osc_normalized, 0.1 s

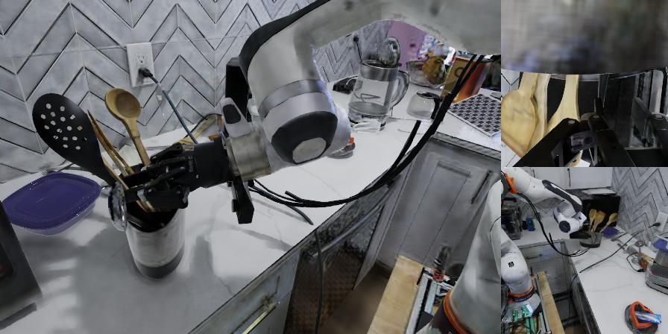R 527 292 187, 67 68 -31, -73 67 -12, 34. Camera 152 508 483, 48 -70 -53, -80 -60 6

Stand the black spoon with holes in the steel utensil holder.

[-0.042, -0.044, 0.030, -0.005, 0.011, -0.001, 0.25]
